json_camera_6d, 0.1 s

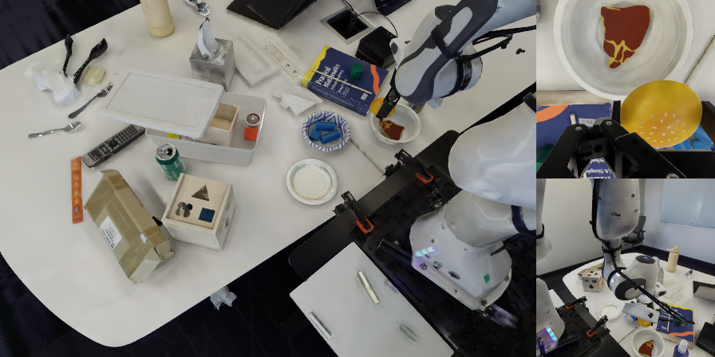R 338 -204 1059, -10 40 91, -51 77 -39, 72. Camera 978, 1 -46 -89
{"arm": {"position": [0.338, -0.204, 1.059], "rotation": [0.854, 0.505, -0.127, -0.511, 0.767, -0.388], "gripper": 0.072}}

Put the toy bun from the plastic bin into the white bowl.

{"arm": {"position": [0.375, -0.201, 1.068], "rotation": [0.817, 0.570, -0.083, -0.555, 0.738, -0.384], "gripper": 0.032}}
